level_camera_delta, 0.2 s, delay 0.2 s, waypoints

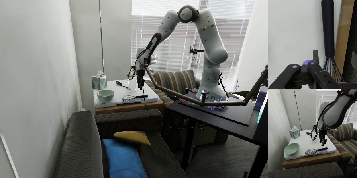R 60 479 1255, -2 100 -3, 31 -3 -95, 51. Camera 584, 0 36 93, 100 -1 0

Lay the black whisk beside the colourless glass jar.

R496499499502494504502
